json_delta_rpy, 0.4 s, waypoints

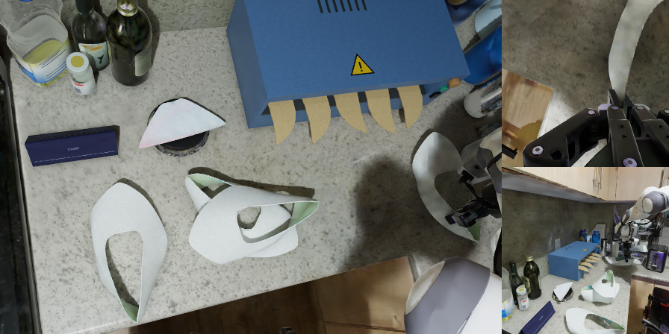R 443 -462 70, -11 15 -98, 50 -85 -18, 6. Camera 301 203 953, 27 -23 -94, -6 -97 22

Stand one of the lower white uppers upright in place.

{"arm": {"position": {"x": 9.4, "y": 6.1, "z": -15.8}, "rotation": {"roll": 1.0, "pitch": -1.1, "yaw": -2.0}, "grip": 0.01}}
